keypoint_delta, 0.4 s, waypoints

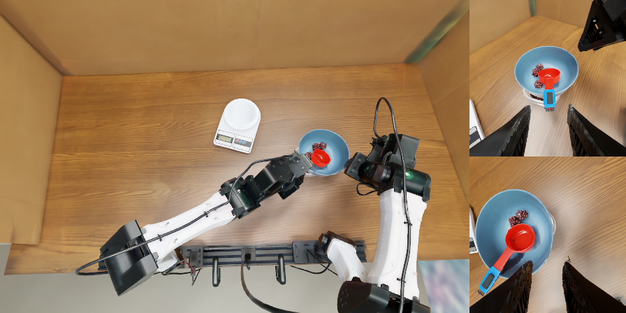R 341 710 219, 0 91 41, 88 20 -44, 31. L 168 688 207, 71 53 47, 55 0 -83, 39. Camera 908, -2 94 34, 100 2 0

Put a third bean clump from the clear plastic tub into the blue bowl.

R500500500496499502504501498 L501493500504496497499495504
